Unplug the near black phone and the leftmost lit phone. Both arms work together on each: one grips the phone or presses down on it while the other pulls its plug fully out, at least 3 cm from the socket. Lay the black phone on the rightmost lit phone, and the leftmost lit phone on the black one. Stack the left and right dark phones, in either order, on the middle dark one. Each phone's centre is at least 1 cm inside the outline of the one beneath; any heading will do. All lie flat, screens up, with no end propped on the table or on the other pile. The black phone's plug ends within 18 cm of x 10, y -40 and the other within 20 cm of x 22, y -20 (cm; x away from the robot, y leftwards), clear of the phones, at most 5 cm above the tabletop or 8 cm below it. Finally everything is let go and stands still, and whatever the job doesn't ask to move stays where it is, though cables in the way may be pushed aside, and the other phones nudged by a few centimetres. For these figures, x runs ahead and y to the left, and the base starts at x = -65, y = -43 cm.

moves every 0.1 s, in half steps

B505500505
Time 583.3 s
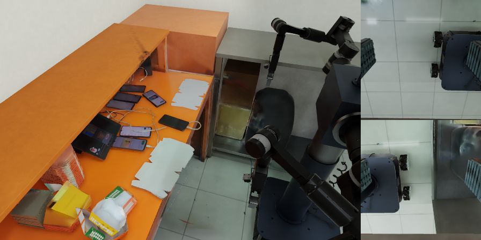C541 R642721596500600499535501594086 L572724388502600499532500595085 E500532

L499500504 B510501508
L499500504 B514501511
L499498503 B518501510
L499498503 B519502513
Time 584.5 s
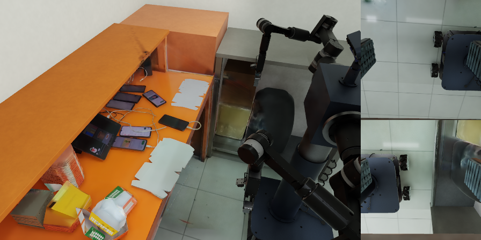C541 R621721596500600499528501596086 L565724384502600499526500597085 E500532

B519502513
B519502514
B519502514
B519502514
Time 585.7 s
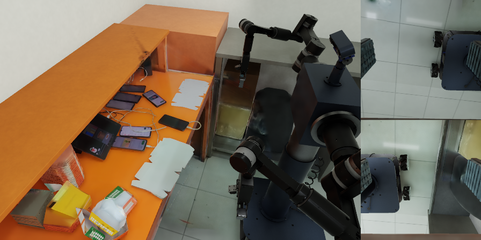C541 R596721593500600499521501598086 L557724377502600499518500598085 E500532

B519502514
B519502514
B519502514
B519502514
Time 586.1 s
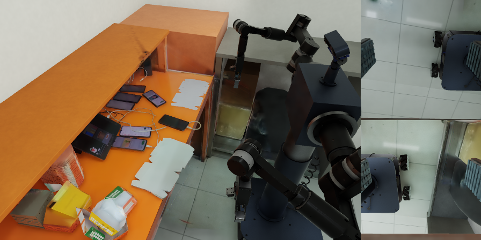C541 R588721591500600499518501598086 L554724375502600500516500599085 E500532

B519502514
B519502513
B519502513
B518502513
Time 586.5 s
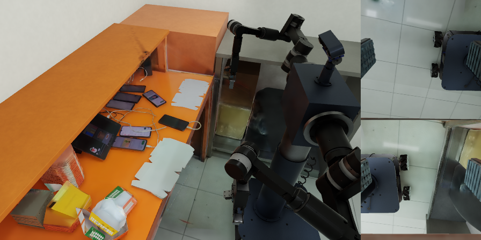C541 R580721590500600499516501599086 L552724372502600500513500599085 E500532

B518502514
B518502514
B519502514
B519502514
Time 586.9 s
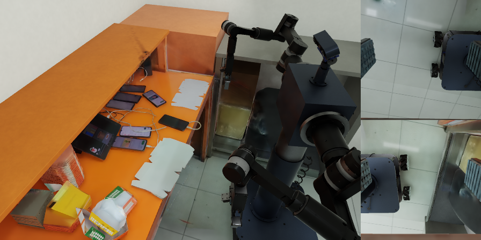C541 R572721588500600499513501599086 L549724370502600500510500599085 E500532

B519502514
B519501514
B519501513
B519501513
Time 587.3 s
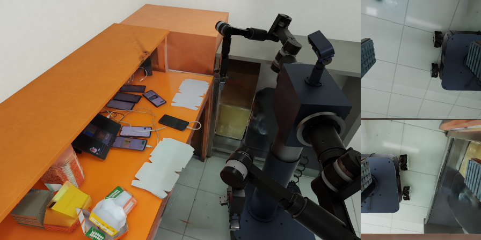C541 R564721586500600499510501599086 L547724367502600500508500600085 E500532

B519502513
B519502513
B519502514
B519502514
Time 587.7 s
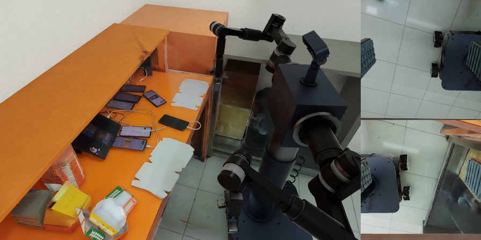C541 R556721584500600499508501600086 L545724365502600500505500600085 E500532

B519502514
B519502514
B518502514
B518502513
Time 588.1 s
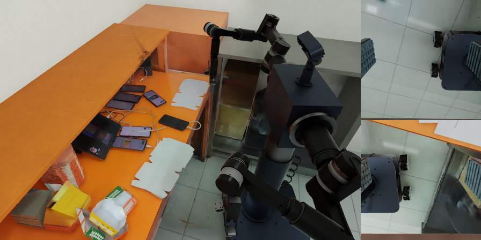C541 R548721581500600499505501600086 L543724362502600500502500600085 E500532

B518502513
B519502513
B519502514
B519502514
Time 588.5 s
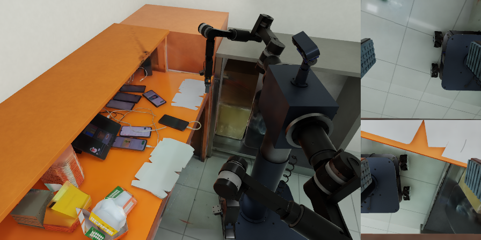C541 R540721578500600499503501600086 L541724359502600500500500600085 E500532

B519501514
B519501514
B519501514
B519502513
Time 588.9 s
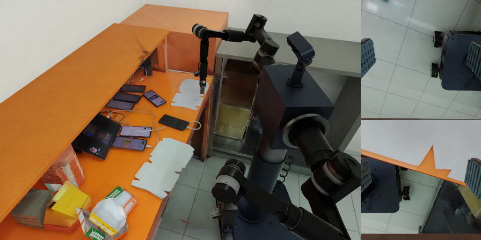C541 R532721575500600499500501600086 L539724356502600500497500600085 E500532

B519502513
B519502513
B519502514
B519502514
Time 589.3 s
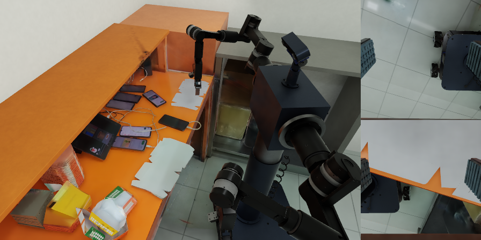C541 R525721572500600499497501600086 L537724353502600500495500600085 E500532

B519502514
B519502514
B519501513
B519501513
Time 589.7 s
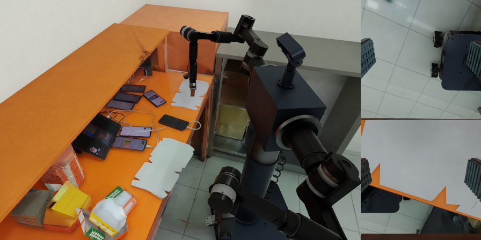C541 R517721569500600499495501600086 L535724350502600500492500600085 E500532

B514501510
B509501506
hold
hold
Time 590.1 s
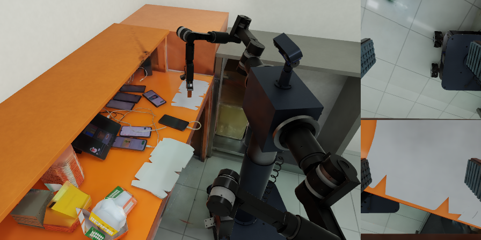C541 R513721567500600499493501600086 L534724349502600500491500600085 E500532

hold
hold
R497500492500502502500 L492494519502504502500
R493500483502504504500 L484488541503508506500
R486500471501508506500 L473478578505516512500
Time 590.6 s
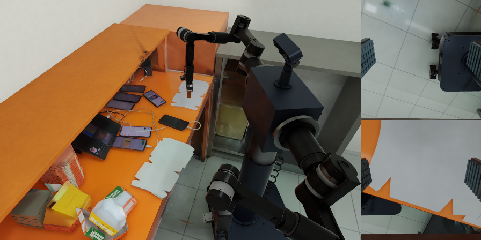C541 R512721565499600499497501600086 L531722355498600502495498600085 E500532

R481500460501512510500 L465470605507522517500
R480498456503512510500 L464474617507524517500
R480498456503510510500 L463480619507524517500
R480500456503510510500 L466488619506524519500
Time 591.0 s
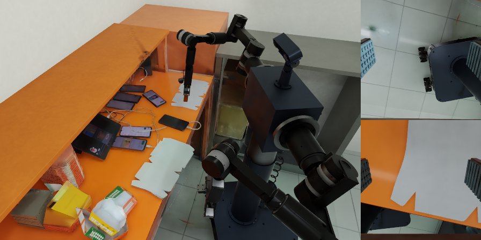C541 R508721556491600501506499600086 L523717380486599508512493599085 E500532

R480500456503512510500 L467494622506524519500
R480498454503510510500 L469498626507524517476
R482498454503510510500 L471500624507524517476
R482500456501512510500 L473502622509524517460
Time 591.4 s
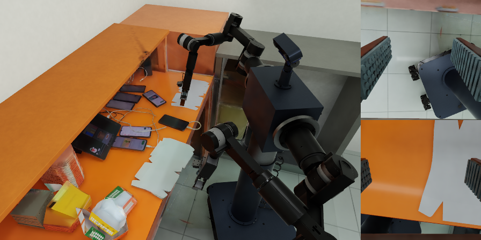C541 R504721546483599505516498599086 L516716407475595517531491595054 E500532

R480500456501510510500 L473506626508524519473
R480500454503510510500 L477508626506524519485
R480498454503512512500 L479508627507524517500
R480498456503510510500 L481508625507522517500
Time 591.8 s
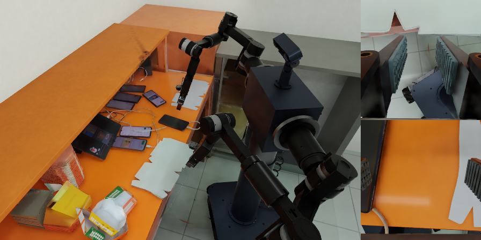C541 R500721536476597508525498597086 L510718433467590527548491587030 E500532

R480500456503510510500 L483510625507522517500
R482500454503512510500 L485512625507524517500
R482500454503510510500 L487512625506524519500
R482500454503510510500 L491512628506524519500
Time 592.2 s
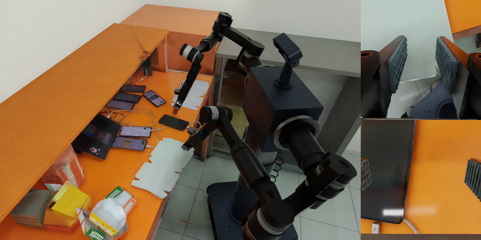C541 R496720528470595512533499594086 L507720457461584537561494579030 E500532

R482500454503512510500 L491512630509524517500
R482498456503512510500 L493514626509524517500
R482498456503510510500 L495514626507524517500
R487500465501506506500 L502510597505518512500
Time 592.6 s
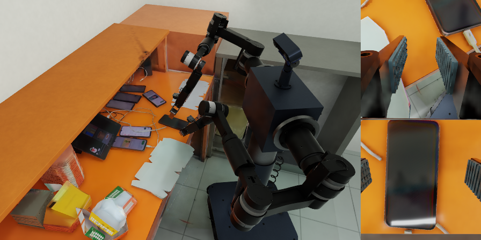C541 R491720518463592517542500591086 L505722486458576550576499566030 E500532

R490500475502504504500 L502506566503512508500
R495500490 L499504530502506504500
L499500506
L500500500
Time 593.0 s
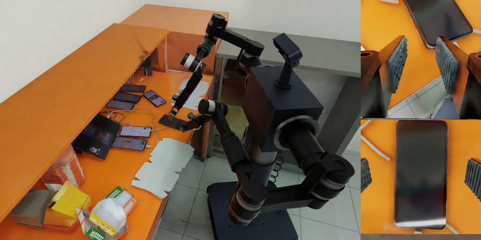C541 R491720515462591518544500590086 L505723492458574552578500563030 E500532

hold
hold
R500512500 L500498502
R498524502 L502496502
R498544504500502500500 L504494504
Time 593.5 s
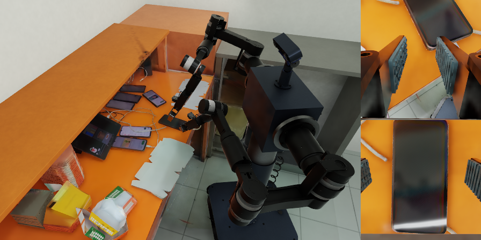C541 R490724516462591519544500590086 L505723493458574552578500562030 E500532

R495558506500504500500 L505494506
R495546506 L506494505
R500532504 L504496504
R500516500 L502498502
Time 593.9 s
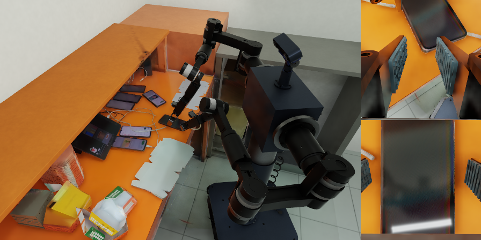C541 R489732517463591519546500589086 L506722494458574553578500562030 E500532

R500504500
hold
hold
R498504498
R498506498
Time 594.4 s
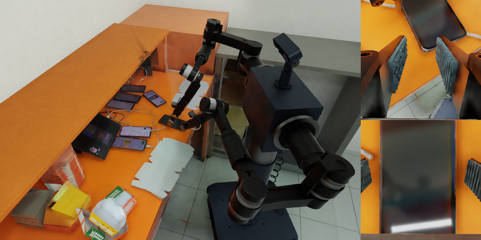C541 R489733517463591519546500589086 L506722494458574553578500562030 E500532

R498510500
R500516500
R500514500
R500510500
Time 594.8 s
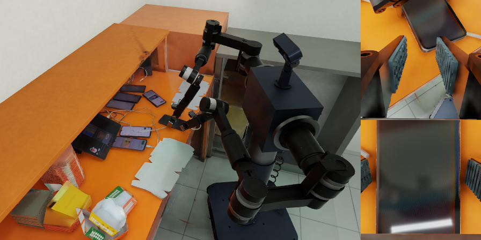C541 R489736517463591519546500589086 L506722494458574552578500562030 E500532

R500508500
R500506500
hold
hold
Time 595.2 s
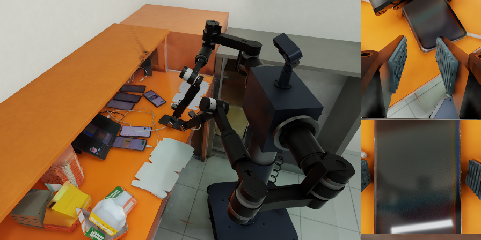C541 R489736517462591519546500589087 L506721494458574553578500562030 E500532

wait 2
R502494500500500500491
R504488498500500500491
R502492498500500500479
R500498500500500500486
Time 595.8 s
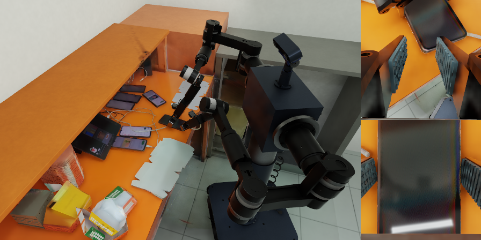C541 R489735517462591519546500589078 L506721494458574553578500562030 E500532

R500500500500500500487
R500500500500500500487
R500500500500500500487
R500492500
R500484500 L500500502
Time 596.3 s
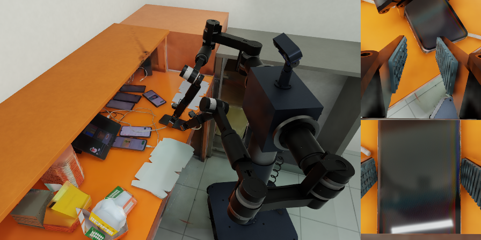C541 R490734517463591519546500589078 L506721494458574553578500562030 E500532

R498476500500508500490 L498500504
R498468502500518500490 L495502506
R496476504500540500490 L495502508
R494484505500558500490 L495502510
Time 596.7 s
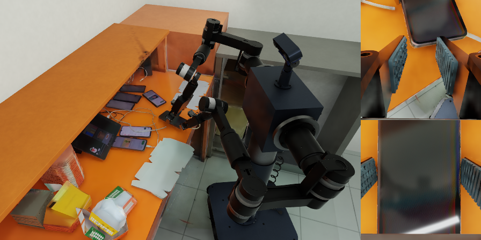C541 R489729518468591527566501576078 L505722495458574552578500563030 E500532

R498490502500544500490 L495502508
R500494500502528500490 L497502506
R500498502502514500490
hold
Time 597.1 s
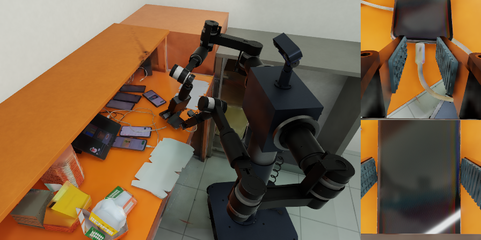C541 R489728517473591533578500562078 L504722496458574552578500563030 E500532

hold
hold
L498506502
L498512502
L498514504
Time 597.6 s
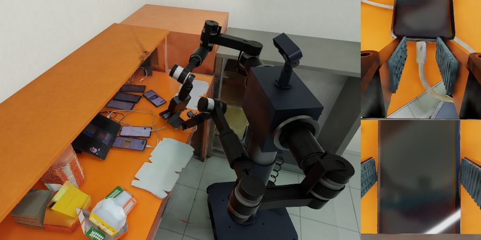C541 R489728517473591533578500562078 L504724496458574552578500563030 E500532

L497514506
L498512504500500500485
L500510502500500500485
L500504500500500500474
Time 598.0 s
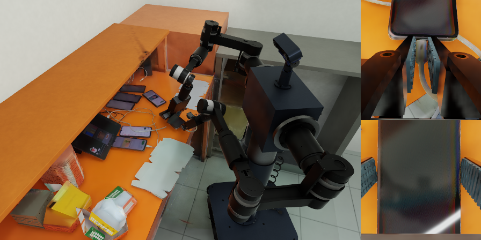C541 R489728517473591533578500562078 L504726496458574552578500563012 E500532

L500500500500500500488
L500500500500500500491
L500500500500500500491
L500500500500500500491
hold
L500500498
L509500491
L516500483
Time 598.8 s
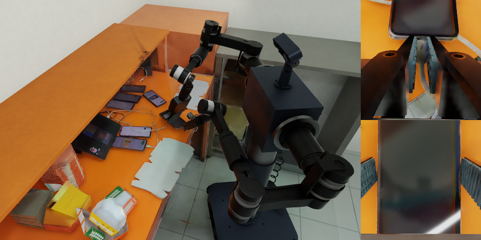C541 R489728517473591533578500563078 L505726496458574552578500562010 E500532

R489500513 L511500485
R475498528 L507500487
R477500528 L505500490
R480500526 L505500492
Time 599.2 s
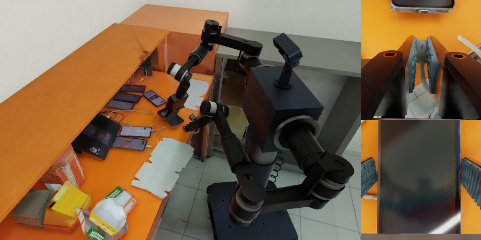C541 R485728522473591533578500562078 L507726493458574552578500562010 E500532

R486500517 L503500494
R493500509 L500500496
R498500504
hold
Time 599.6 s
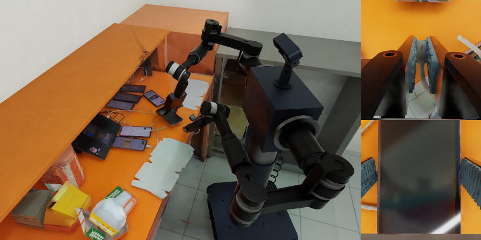C541 R484728524473591533578500562078 L507726493458574552578500562010 E500532

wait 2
R500492500 L495500506
R502482500 L491502513
R476486550 L484502523
R449496600500498500490 L475502530
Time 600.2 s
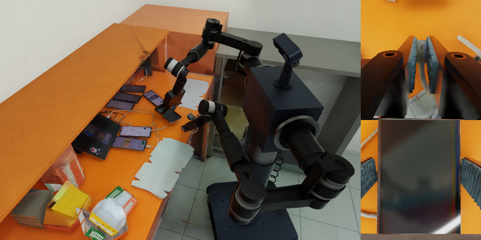C541 R480726530473591533577500564078 L503726495457574552578501563010 E500532

R439500619498498500490 L475502534
R438500619 L473502534
R438500619500500500490 L476504536
R441500617500498500490 L476504536
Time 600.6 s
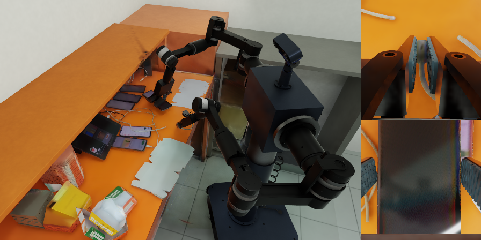C541 R466725554472591531575500566078 L497727502457574551577501563010 E500532

R443504611 L477506532
R446506605500498502490 L479508528
R470522561 L490514517
R492536517 L497520508
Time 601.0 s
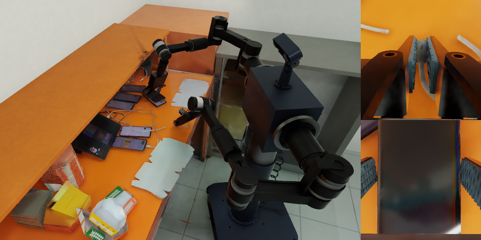C541 R458728573471591531575500567078 L494729507458574552578500563010 E500532

R500528500 L500518504
R500514502 L500514500
R500506502 L500506500
hold
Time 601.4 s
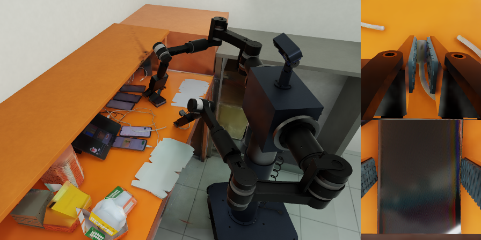C541 R458731573472591531574500567078 L494731508458574552578500563010 E500532

hold
hold
R500500500500500500514 L500502500500500500525
R500500500500500500508 L500502500500500500524
R500500500500500500507 L500500500500500500521
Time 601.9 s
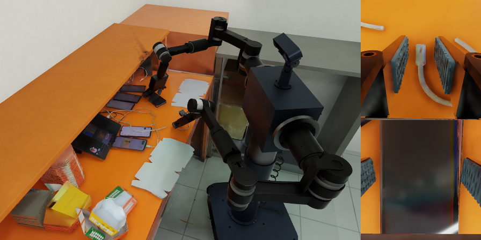C541 R458731573472591531575500567081 L494732508458574552578500563029 E500532

L500498500500500500506
R502484500 L500492500
R500470500 L500486500
R497454484500498500500 L500476500
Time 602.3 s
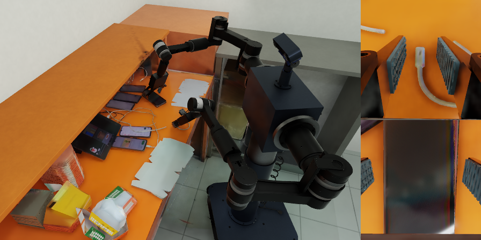C541 R458727572471591531574500567083 L494729508458574552578500563032 E500532

R497444468498494500500 L500468500
R489464421498484502500 L497468494500498500500
R484490382498476502500 L491474487500496500500
R483500366496472502500 L482482474500486502500
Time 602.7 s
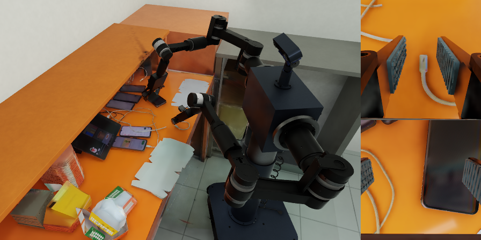C541 R456721555467591526565502576083 L493723506456574551576500565032 E500532

R483500366496472502500 L473490462500476502500
R483500366496472502500 L468494453500474502500
R483500366498474502500 L468496451500474502500
R485500368498474502500 L468498453500474502500
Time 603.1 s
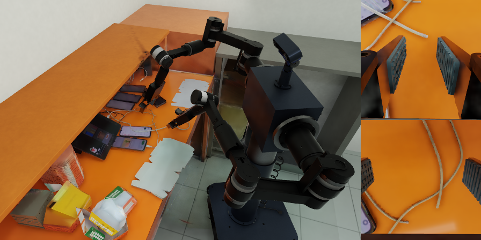C541 R452721527461591516549505587083 L487722497446573541561500579032 E500532

R485500366496472502500 L468498453500474504500
R486500364496472502500 L468496453500474502500
R485502368498474502500 L468496453500476502500
R486500366498474502500 L468498453502474502500
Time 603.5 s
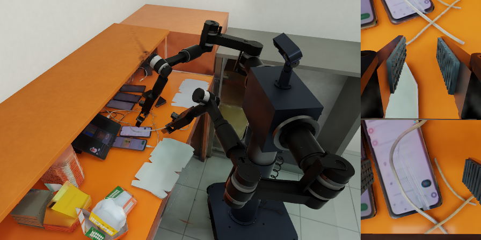C541 R448721499458591506530508595083 L479721486438572530544501590032 E500532

R486500364496472502500 L468498451500474502500
R487508374496474502500 L468498451500474502500
R490514387496476502500 L468498451500474502500
R496532435498488500500 L468496453500474502500
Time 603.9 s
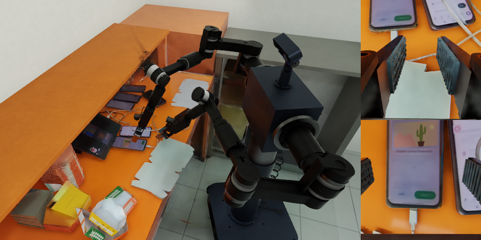C541 R445723474457590496513511599083 L472721475432571517525501597032 E500532

R500548476 L470496453502474502500
R501542494 L479498466500482502500
R500530500 L484500476500488500500
R500514500 L493500489500494500500
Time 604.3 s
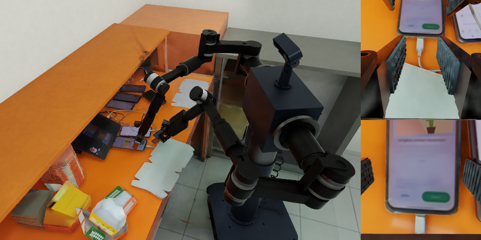C541 R445731472457590496513511599083 L468720468430571508512501599032 E500532

R500504500
hold
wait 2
R498504504
R493508507500504500500
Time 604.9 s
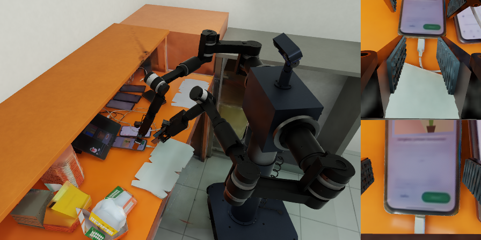C541 R444732473457590496513511599083 L468720468430570508512501599032 E500532

R493514505
R498520502
R501514494500504500500
R499504486500508500500
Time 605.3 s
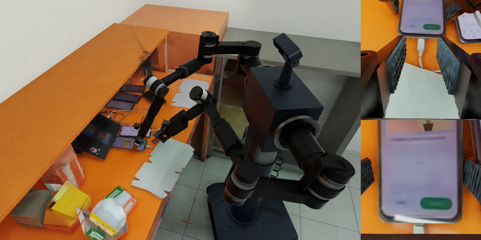C541 R444734472457590497516511598083 L468720468430571508512501599032 E500532

R499504490508504499500
R500508496516500497500
R504510496514500497500
R504510496510500499500
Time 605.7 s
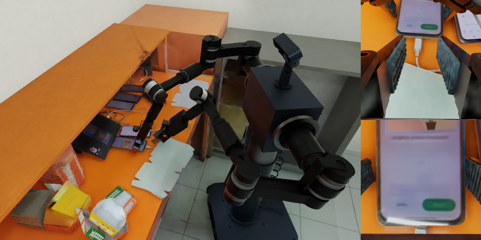C541 R443736471458591506518502598083 L468720468430571508512501599032 E500532

R500506498
hold
hold
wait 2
R502496500500500498496
